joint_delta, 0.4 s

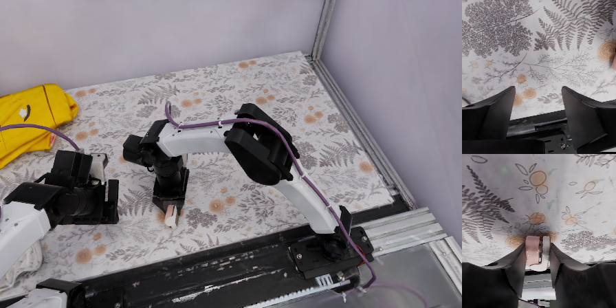R joints 55 131 103 -63 -2 71, 209 62 18, -4 0 -100, -28 -96 1, 31. L joints -24 60 38 -42 -3 -9, 198 230 84, 44 -11 -89, -24 -97 0, 66. Camera -194 5 795, 56 -15 -81, -25 -97 0

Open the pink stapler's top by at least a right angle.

R500493521471500500493 L500500500500500500499
